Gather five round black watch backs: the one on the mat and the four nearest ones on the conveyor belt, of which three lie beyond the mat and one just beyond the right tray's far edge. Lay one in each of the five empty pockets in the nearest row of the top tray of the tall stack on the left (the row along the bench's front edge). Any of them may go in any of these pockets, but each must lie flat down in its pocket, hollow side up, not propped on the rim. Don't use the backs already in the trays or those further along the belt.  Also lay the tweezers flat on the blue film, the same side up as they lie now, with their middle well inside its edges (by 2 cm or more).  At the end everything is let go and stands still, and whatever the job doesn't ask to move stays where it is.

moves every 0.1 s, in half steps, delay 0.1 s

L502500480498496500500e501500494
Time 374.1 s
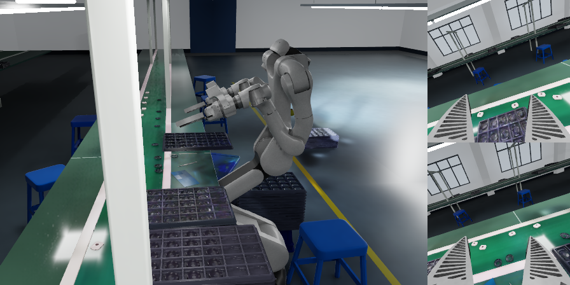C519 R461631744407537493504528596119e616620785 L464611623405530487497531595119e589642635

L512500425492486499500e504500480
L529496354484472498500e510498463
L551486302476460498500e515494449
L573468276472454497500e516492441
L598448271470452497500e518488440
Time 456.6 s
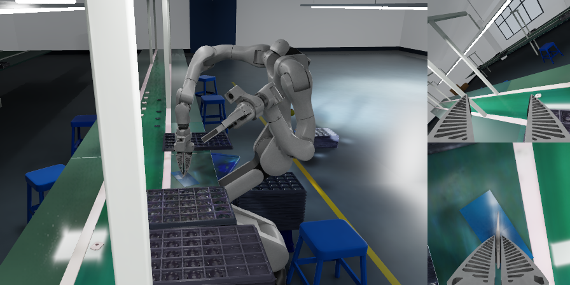C519 R465705698498600498400498506008e492569758 L500592544434515426447559560119e596638614

R497500494504490502500e499496486
hold
R497500506
R497502506
R497502506
R497500506
R500500504
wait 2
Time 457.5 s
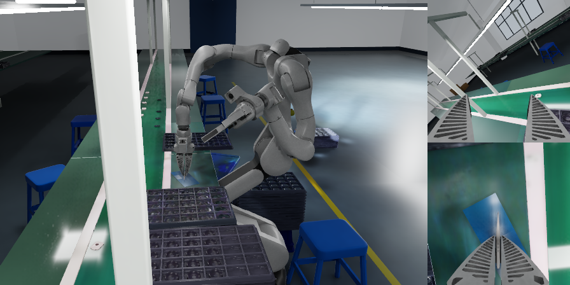C519 R464705697497600499400497501008e492569754 L500592544434515426447559560119e596638614

R500504502
R500508502
R500512500
R502512498
R502512498
R500512498
R500512496
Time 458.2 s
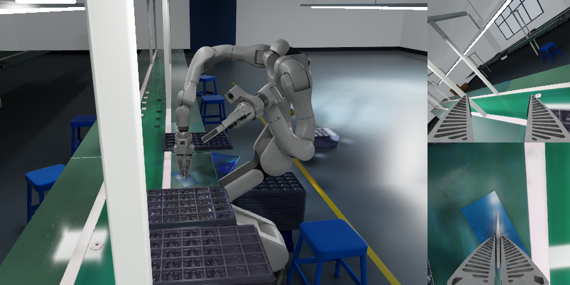C519 R464707698497600500400497501008e492570754 L500592544434515426447559560119e596638614

R502512496
R502508496
R502504496
R500502496
R500504496
R502504496
hold
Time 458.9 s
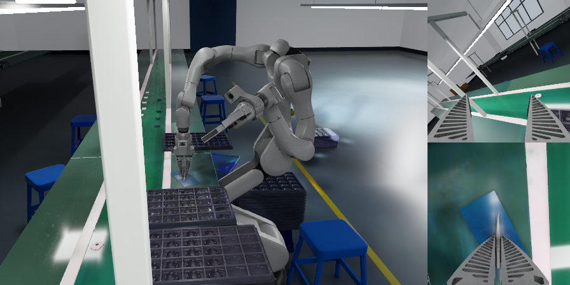C519 R464708698497600500400497501008e492571754 L500592544434515426447559560119e596638614

hold
R502500498498500500515
R502500498498500500515
R500498500500500500510
hold
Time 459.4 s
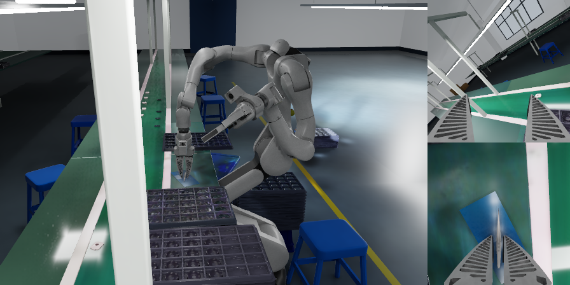C519 R464709697497600499400497501020e492571754 L500592544434515426447559560119e596638614

R498486500
R498474502
R507454511500500498540
R516438516500500498540
R532430541500502500522
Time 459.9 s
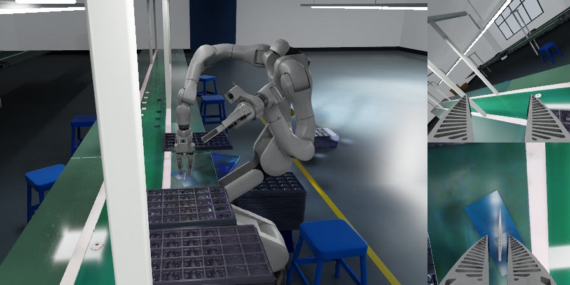C519 R466703699498600500400498501047e492566757 L500592544434515426447559560119e596638614

R546430561
R555430574
R556430578
R532454545
R505480515
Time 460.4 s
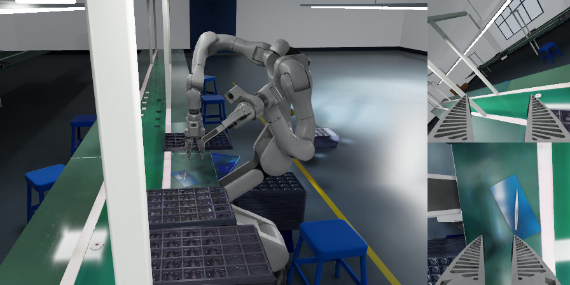C519 R478688714498600500400498501058e495553773 L500592544434515426447559560119e596638614

R498496502
hold
hold
hold
hold
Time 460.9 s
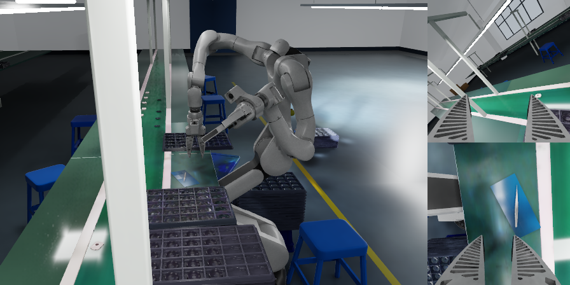C519 R478687714498600499400498501058e496551775 L500592544434515426447559560119e596638614

hold
hold
hold
hold
hold
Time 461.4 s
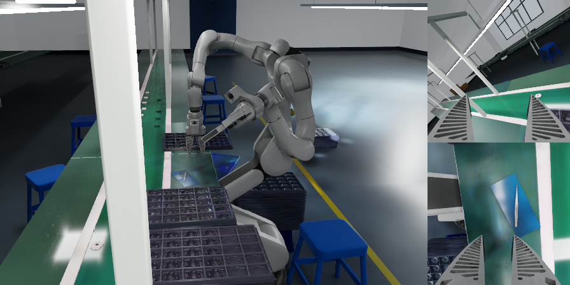C519 R478687715498600499400498501058e496551775 L500592544434515426447559560119e596638614

hold
hold
hold
hold
hold
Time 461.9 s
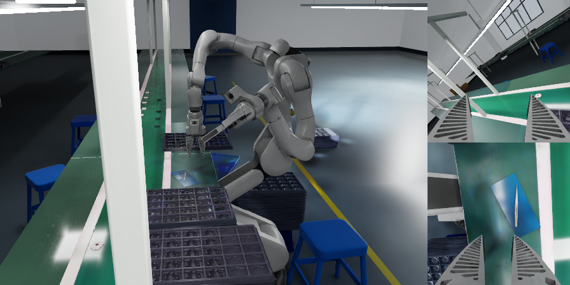C519 R478687715498600499400498501058e496551775 L500592544434515426447559560119e596638614

done
